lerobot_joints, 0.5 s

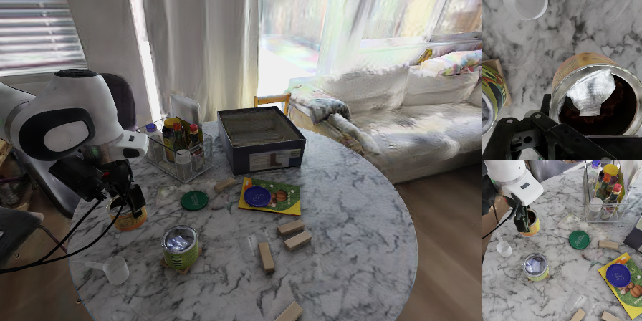R joints -7 4 7 -146 -2 153 2, 465 1 103, 2 -1 -100, 2 100 -1, 85. Camera 235 -503 592, 67 46 -58, 57 -82 1
{"j1.pos": -6.9, "j2.pos": 4.1, "j3.pos": 7.0, "j4.pos": -145.6, "j5.pos": -1.7, "j6.pos": 153.1, "j7.pos": 2.1, "grip.pos": 95}

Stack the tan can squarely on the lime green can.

{"j1.pos": -14.2, "j2.pos": 3.0, "j3.pos": 0.2, "j4.pos": -137.5, "j5.pos": 1.0, "j6.pos": 142.7, "j7.pos": -8.9, "grip.pos": 67}
